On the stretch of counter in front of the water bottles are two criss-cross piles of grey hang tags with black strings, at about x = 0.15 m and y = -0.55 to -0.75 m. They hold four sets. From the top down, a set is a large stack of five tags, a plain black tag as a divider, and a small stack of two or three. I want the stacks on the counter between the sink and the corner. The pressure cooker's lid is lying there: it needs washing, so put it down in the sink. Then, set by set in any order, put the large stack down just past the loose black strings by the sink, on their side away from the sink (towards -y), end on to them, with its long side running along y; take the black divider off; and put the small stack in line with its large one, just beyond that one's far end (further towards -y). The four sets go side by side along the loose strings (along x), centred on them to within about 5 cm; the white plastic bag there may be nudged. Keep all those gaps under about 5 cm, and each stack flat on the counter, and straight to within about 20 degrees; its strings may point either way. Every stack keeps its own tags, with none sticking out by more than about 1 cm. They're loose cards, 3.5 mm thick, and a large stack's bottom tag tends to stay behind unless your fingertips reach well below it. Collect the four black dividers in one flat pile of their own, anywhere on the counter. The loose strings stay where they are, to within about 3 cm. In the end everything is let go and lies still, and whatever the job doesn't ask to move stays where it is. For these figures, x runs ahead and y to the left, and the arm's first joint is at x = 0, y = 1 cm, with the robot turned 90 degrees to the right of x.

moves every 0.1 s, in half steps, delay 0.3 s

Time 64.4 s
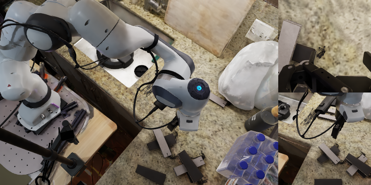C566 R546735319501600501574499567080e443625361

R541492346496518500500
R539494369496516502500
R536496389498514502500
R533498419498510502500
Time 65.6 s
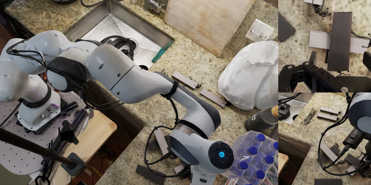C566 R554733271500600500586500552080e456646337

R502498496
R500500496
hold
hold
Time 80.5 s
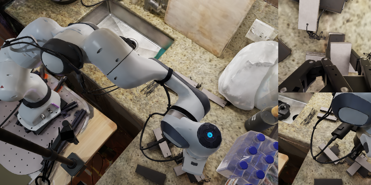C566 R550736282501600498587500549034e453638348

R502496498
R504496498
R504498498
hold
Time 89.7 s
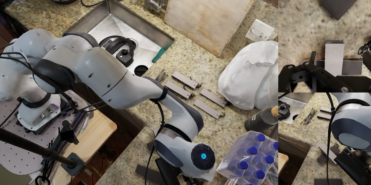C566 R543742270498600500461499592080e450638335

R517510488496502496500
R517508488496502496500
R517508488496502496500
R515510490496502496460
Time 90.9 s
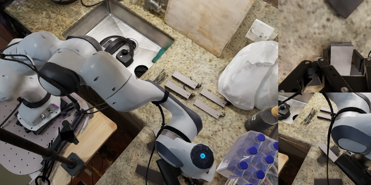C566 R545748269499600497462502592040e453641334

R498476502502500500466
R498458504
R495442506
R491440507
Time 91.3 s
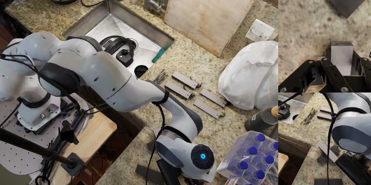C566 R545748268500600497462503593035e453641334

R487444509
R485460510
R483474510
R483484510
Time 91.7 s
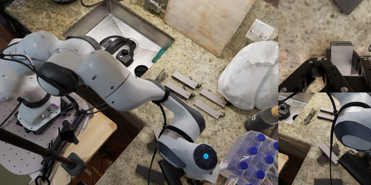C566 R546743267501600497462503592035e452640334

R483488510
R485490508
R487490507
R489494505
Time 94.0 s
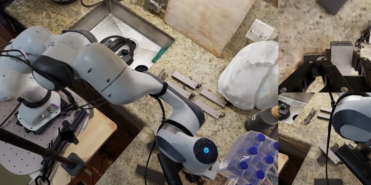C566 R544738272499600498467502594035e450636337

R457496670502560496490
R455496670504562496490
R453494666504562496490
R456496662504562496490
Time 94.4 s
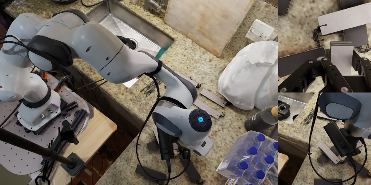C566 R542739296499600497494503600035e446628349

R458496660502562496490
R460500659502562496490
R463504655502560496490
R469514633502550496490
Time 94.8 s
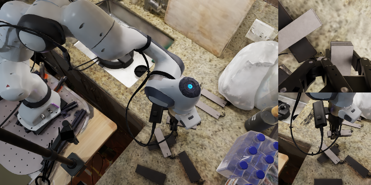C566 R538739320499600498521502598035e439621359

R473524614502540496490
R482540570502526496490
R492552539502516498490
R498550514502510498490
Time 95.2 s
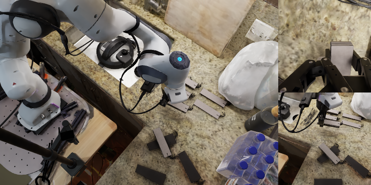C566 R532741348499600499551501586035e432617368

R508546501502506498490
R514532500502504498490
R516522502
R518512504504502496490
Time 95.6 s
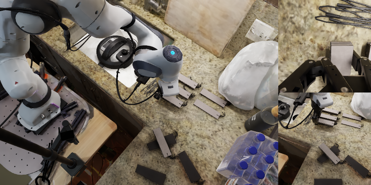C566 R529747355499600498557502582035e431617372

R518508504504502496490
R518508504504502496490
R516508504504502498490
R514508502
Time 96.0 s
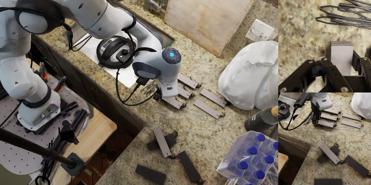C566 R529750354499600497558503582035e432618372

R514506500
R512504497
R510500499
R504500498
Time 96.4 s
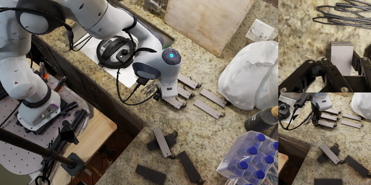C566 R529750355500600499559501581035e433619372

R502500500
hold
hold
R496500502
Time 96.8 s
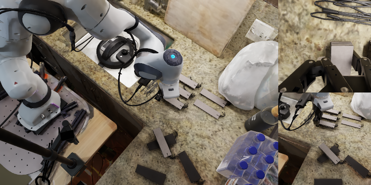C566 R531751355501600499559500581035e434619373

R496500502
R496500502
R496500502
R496500502
R496500502
R496500502502500500520
R496500502502500500520
R496500500502500500520
R498498500500500500514
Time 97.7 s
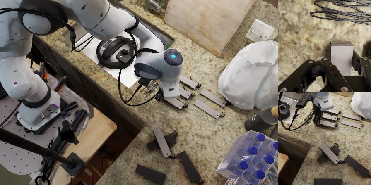C566 R531751355501600499558500581035e434619373

R500482500500500500506
R500464500
R503436488
R505412476
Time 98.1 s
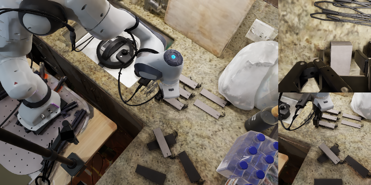C566 R531751355500600500559500581055e434619373

R511418439498504500500
R518434407498508500500
R527462370496514500525
R536482343496520502525
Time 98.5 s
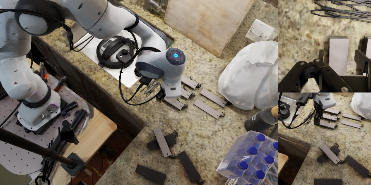C566 R532745354500600501559499581055e433618371

R545494330496522502523
R554502327496524502515
R561508330496526502507
R565510334496526502500
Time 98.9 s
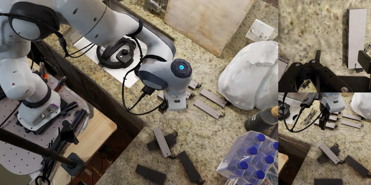C566 R535738336501600502565498576069e434618365

R567510334494524501500
R569508333494524501500
R568506339496524502500
R566506344496524502500
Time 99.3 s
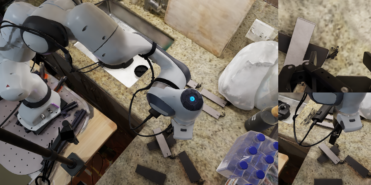C566 R542738310501600502575498566080e443625357

R561506368496520502500
R557508388496518502500
R549508421496516502500
R542506444496512502500
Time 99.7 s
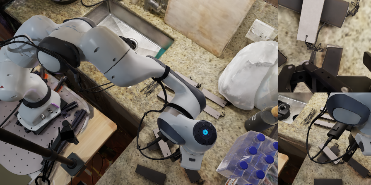C566 R548738288501600502582498557080e451635348

R532504469496510502500
R526500485496508502500
R519498494496506502500
R514496498496506502500
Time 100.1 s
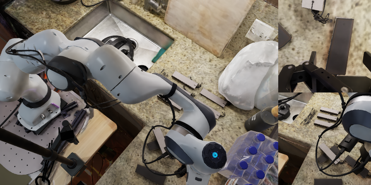C566 R553740272501600502586499552080e456646338

R510496497496506500500
R508496497496506500500
R504496496
R502498496
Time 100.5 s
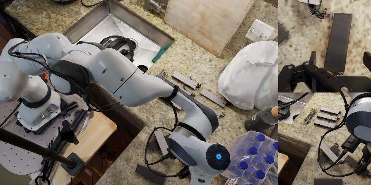C566 R555740272500600501586499551080e457649337

R501498494
R499500494
R499500494
R496500496
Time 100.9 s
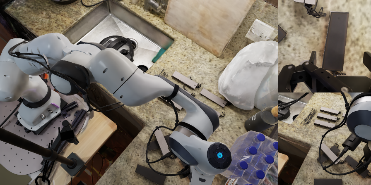C566 R556739272501600501587499549080e457649337

R498500496
hold
hold
hold
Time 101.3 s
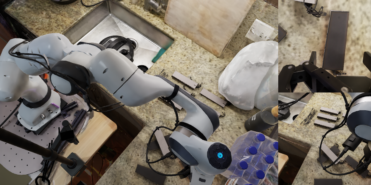C566 R556740271501600500587499549080e457649337

R498512500498502502500
R498522500498504502500
R500540500498508500500
R500552500498512500500
R502550500498512498500
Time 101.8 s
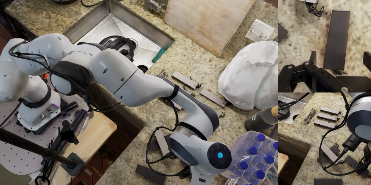C566 R555740271500600500587500549080e457650337

R504544502498510498500
R505526507500508496500
R507512509502506496500
R507502509503504494500
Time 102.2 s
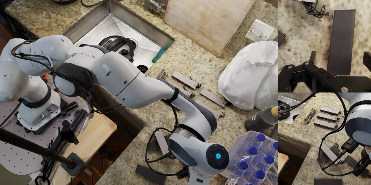C566 R554746270498600498590502544080e459652337

R507498507503502494500
R507498507503502494500
R507498509503502494500
R505500509505502494460
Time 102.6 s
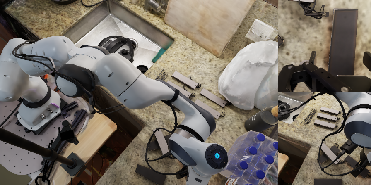C566 R554749270498600497590503543080e459654337

R501500508504502496460
R499500508502500498460
R497500506502500498460
R495498506502500500460
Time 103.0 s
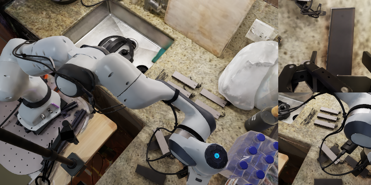C566 R555749270499600498591502542077e459654337

R496498504502498500460
R496496504502498500460
R498496504502498500460
R498484504500498500460
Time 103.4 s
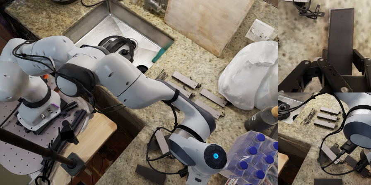C566 R556749271500600498591500541044e459654337

R498472502
R498454500
R496442500
R492446497
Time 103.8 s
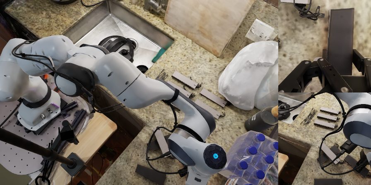C566 R555749271500600499591500541044e459653337

R486454496
R485472494499498508490
R483488494497498508490
R485496492497498508490
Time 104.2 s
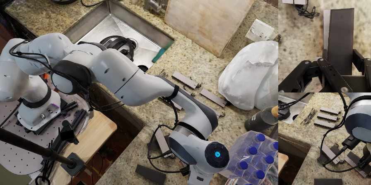C566 R557741272504600500591497541044e458650337

R485500492497498508490
R485500492497498508490
R487498492497498508490
R489498491495498508490
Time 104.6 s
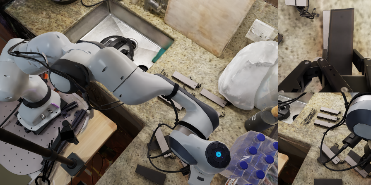C566 R557738272504600500591496541044e457648337

R493498493495498506490
R498498496
hold
R504500498
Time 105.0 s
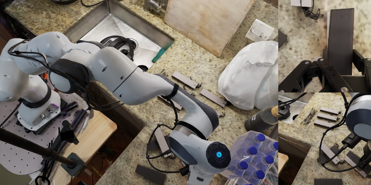C566 R555739271501600500591499542044e457648338

R504500496
R504502496
R504502496
R502504496
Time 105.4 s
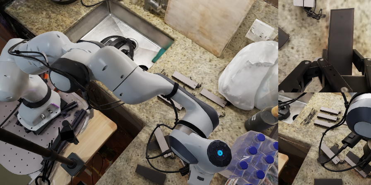C566 R555738271500600499591500542044e457648338

R502504496
R502506496
R502504496
R502502498
hold
